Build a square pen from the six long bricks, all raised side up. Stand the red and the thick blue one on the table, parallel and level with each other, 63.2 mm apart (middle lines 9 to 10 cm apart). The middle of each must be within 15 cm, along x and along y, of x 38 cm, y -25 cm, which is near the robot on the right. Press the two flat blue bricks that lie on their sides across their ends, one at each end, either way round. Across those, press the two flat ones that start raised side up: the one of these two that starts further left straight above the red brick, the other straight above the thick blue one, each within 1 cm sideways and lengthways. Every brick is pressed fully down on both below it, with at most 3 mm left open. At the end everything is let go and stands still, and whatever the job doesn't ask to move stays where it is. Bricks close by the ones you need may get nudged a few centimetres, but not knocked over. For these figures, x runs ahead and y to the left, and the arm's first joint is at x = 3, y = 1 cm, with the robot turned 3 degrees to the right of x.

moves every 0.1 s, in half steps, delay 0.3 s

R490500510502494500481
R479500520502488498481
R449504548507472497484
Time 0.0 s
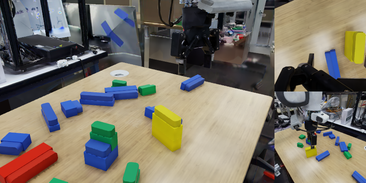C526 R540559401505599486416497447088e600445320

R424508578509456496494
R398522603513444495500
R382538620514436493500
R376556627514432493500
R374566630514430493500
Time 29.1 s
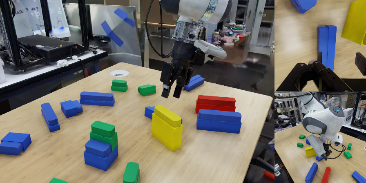C526 R526585416475593474435464433062e578448349

R497504503
R497504503
R497512503500500500495
R497522503500500500495
R495546503
R496566501
R493578496
R491582492
R490568490500494502500
R488552489500492502500
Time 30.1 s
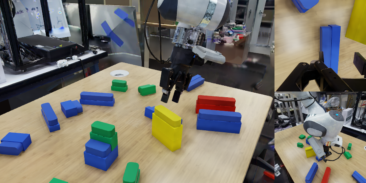C526 R526592416475593475434464434057e576449353

R489532494502492502500
R488516499502494502500
R489506502501494504500
R491500502501494504500
R491500502501494504500
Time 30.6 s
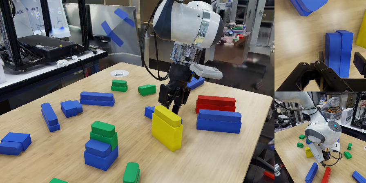C526 R525602414476594474434465434057e572452359

R491500502501494504500
R493500503501494504500
R493500503
hold
hold
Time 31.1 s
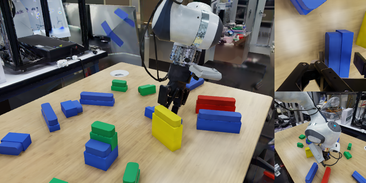C526 R524602414475593474435464433057e571453359

hold
hold
hold
hold
hold
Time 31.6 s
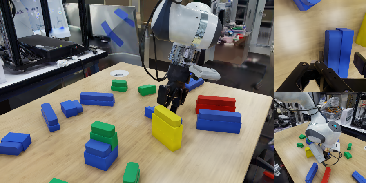C526 R524602415475593474436464432057e571453360

hold
R500500498500502500460
R500500498500502500460
R502500498500500498460
R502500498500500498460
R502500498500500498462
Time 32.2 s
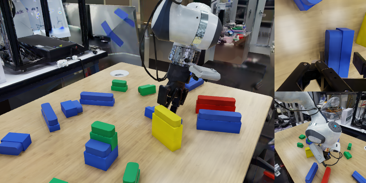C526 R524602415474593474436463432045e571453360

R502500498500500498462
R502494498500500498462
R502490498
R502470498503502497490
R504450499503504495490
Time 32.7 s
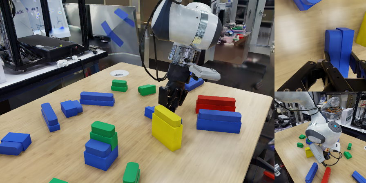C526 R524602415474593474436464432038e572453359

R508432502511516486490
R512422501519526478490
R517428498528536467490
R524440493534544458490
R527460489535550452490
R527476489531550453490
R522488493526542465490
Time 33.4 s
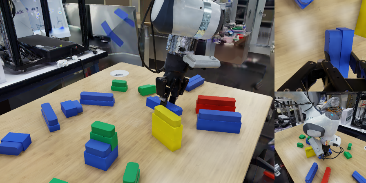C526 R525593419486598488423482439038e575449352

R521498498525542462490
R524504503524546456490
R528508504520552447490
R525512509517554440490
R519512518514554437490
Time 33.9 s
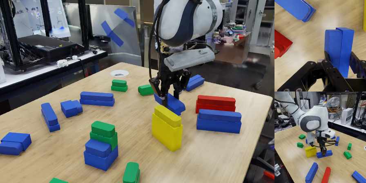C526 R528591418512599505409513461038e575448347

R515514524512554435490
R514512528508554434490
R516510528506554434490
R514514530503546439490
R513516527501540447490
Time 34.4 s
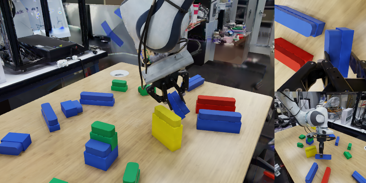C526 R533592417548588501412548493038e566453355

R509524524500528461490
R506530518500520471490
R504526511502514482490
R503522507501510486490
R503510505502508490490
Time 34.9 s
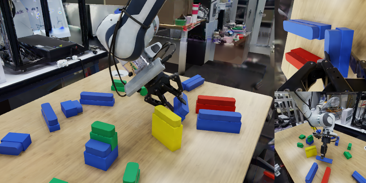C526 R535596419568573490428569509038e554464366

R503504503502506492490
R502500502501506494490
R503500503503506495490
R503500503503506495490
R503500503503504495490
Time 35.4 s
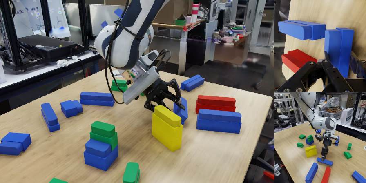C526 R535600420571570487431572510038e550469370

R503500503503504495490
R503500503503504495490
R502500502501504494490
hold
hold
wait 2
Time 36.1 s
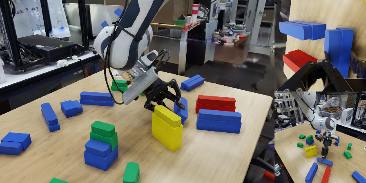C526 R535600420572568487433573512038e549470370

hold
hold
hold
R500500500500500502514
R500500498500500502505
R498498500500500502505
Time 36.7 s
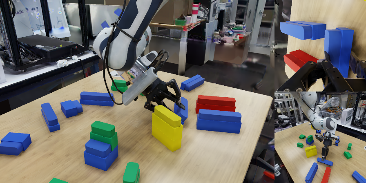C526 R535600420572568486434574513038e548470370

R496496501
R487492501
R481490504
R472482504501500504500
R467474503500500508500
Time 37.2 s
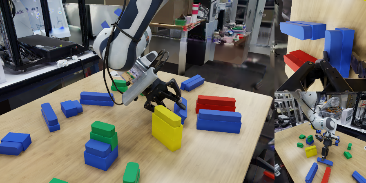C526 R535600421572568486434574513042e548470370

R467446501503500515500
R471420500504498521500
R484408499505496532500
R495404495505496542500
R516434491507494555500
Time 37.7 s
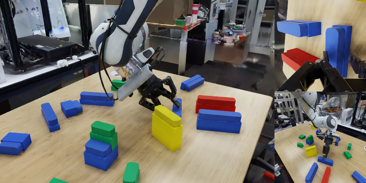C526 R530597423569571487430570516042e550468368

R536466487509492563500
R547492483509492570500
R552506478511492574500
R550504476511492570500
R546498477512492566500
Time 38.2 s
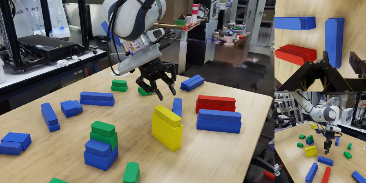C526 R527589427542590492412543520042e562457360

R538490475512490550500
R530484476510490537500
R519482478509490523500
R511484478507490514500
R508484481505492507500
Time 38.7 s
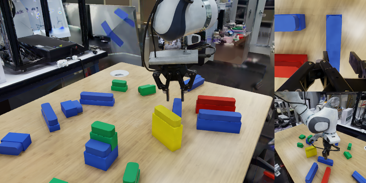C526 R533592427508600497403508522042e574450353

R508486483503492505500
R507486485503492503500
R507488487503492503500
R507488487502494502500
R506490489
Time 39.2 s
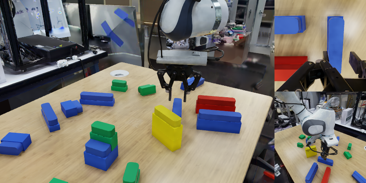C526 R534591426501600499402501521042e577448349

R503494495
hold
hold
R498504502
R498504502
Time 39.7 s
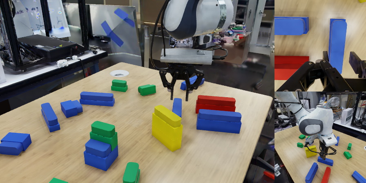C526 R535590424500600500402500518042e578447347

R498504502
R498504502
R497504503
R499504504
R499504504
R499504504
R497512503500500498511
R495520505500500500511
R494540507500500500509
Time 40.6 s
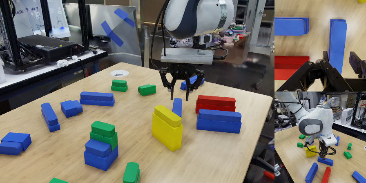C526 R535590424500600500402500518042e578447347

R492558507
R494568507
R492572507
R494562507
R492548509
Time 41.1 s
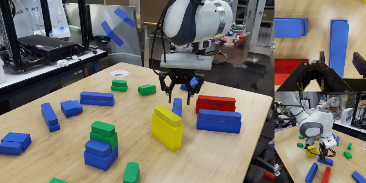C526 R535596424500600500402500518054e576449351

R492530509
R492516509
R492506509
R494500507
R494498507
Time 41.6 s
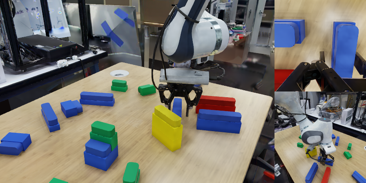C526 R535605424500600499402500519054e572452358

R495498505
R495498505
R495500503
hold
hold
hold
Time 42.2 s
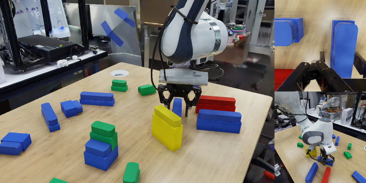C526 R534605424500600500402500518054e571453359

hold
hold
hold
hold
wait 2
R502500500502500498460
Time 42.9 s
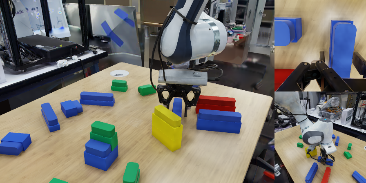C526 R534605424500600500402500518054e571453359

R502500500502500498460
R502500500500500498460
R504500501500502498460
R506500501500502498468
R506500501500502498468
R504494499500502498468
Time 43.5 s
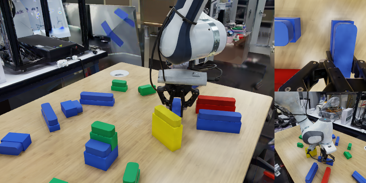C526 R533605424500600500402500517032e571453359

R502488498
R505464497
R507440497
R520400494
R531368488
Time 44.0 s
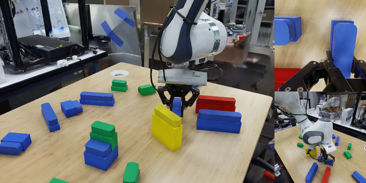C526 R534605425500600501402500518032e571452358

R558364480
R582374471
R603424461
R612468457
R591504458
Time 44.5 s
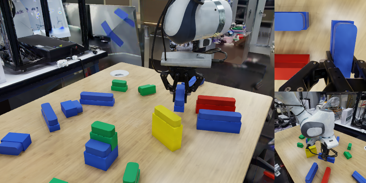C526 R537591427501600501402500519032e577448349

R565524465
R534522477
R515514487
R508506493
R507502497
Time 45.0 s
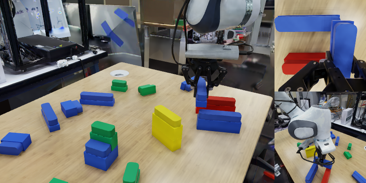C526 R553587422501600500402501521032e586445340

R506502499
R506500499
R506500499
R504500499
hold
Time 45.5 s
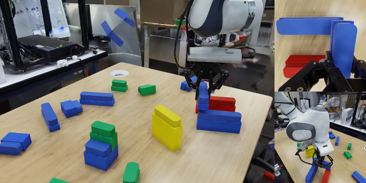C526 R553588421501600500402501519032e586445340

hold
R498498498
R498498498
hold
hold
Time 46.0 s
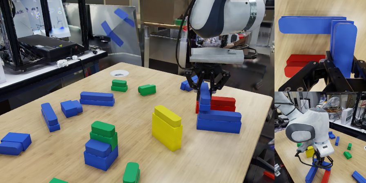C526 R554588421501600500402501518032e586445340

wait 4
R498500498
R498502498
R498508498
R498514498
R498520500
R498526500
R498530502
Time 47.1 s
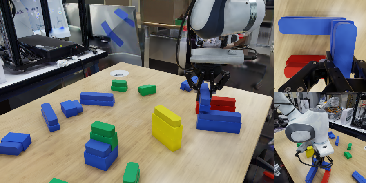C526 R554589421501600501402500518032e586445340

R497534503
R497534503
R497534505
R495532505
R495530505
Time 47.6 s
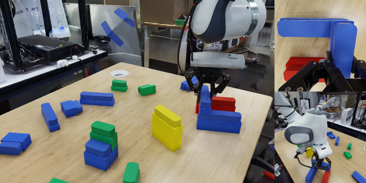C526 R554591420500600502402500518032e585445341

R495530503
R495528503
R495526503
R495524503
R495520503
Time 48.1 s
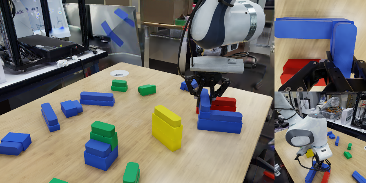C526 R554594420501600502402500518032e584446344

R495518503
R495518503
R493518503
R495518503
R495516503
R495512503
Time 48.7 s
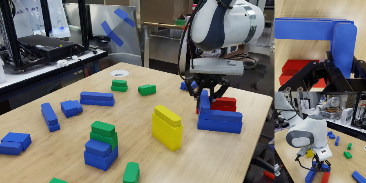C526 R554595420501600502402500518031e583446345

R496512501
R496512501
R496512499
R496512499
R496512499
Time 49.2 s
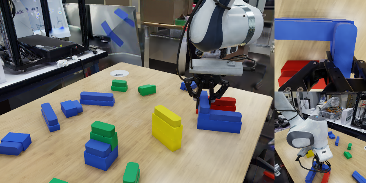C526 R554596421500600501402500519032e582446346

R496512499
R496512499
R496512499
R496512499
R496512499
R496510499498500500526
R496510499498500500526
R496506499498500500526
R495498503498500500519
R494472507500500500510
R496450507
R498418508
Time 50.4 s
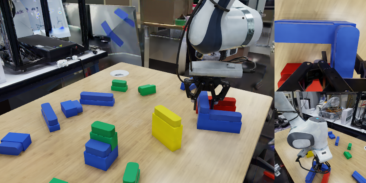C526 R554598420501600500402501519057e582447346

R501390506500502502500
R505382534503510507500
R514386558504520511500
R523422601506532520500
R529456633505542524500
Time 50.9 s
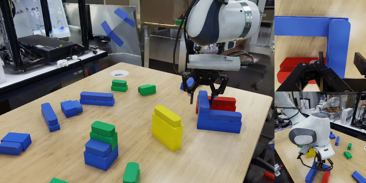C526 R552590423499600500402499519058e583446345

R531490658507546526500
R529516678509548526500
R525530688511548523500
R522534691514546521500
R519524678514542519500
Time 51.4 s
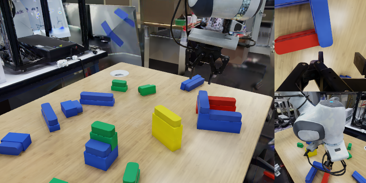C526 R555581445484598508411482543058e584447348

R516512663515538517500
R511498627512528513500
R506488597510520510500
R499480561509512508500
R498476538507506506500
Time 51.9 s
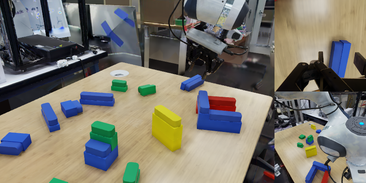C526 R559587472477595520428469562058e578455366

R497474522505502503500
R499474514
R499474512
R502476511
R502478509
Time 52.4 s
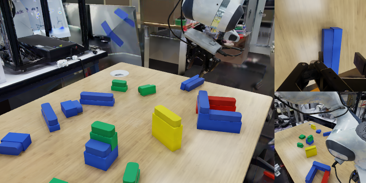C526 R559589480476594524433466565058e576458372

R502482502
R500486498
R499490494
R497494493
R498498491
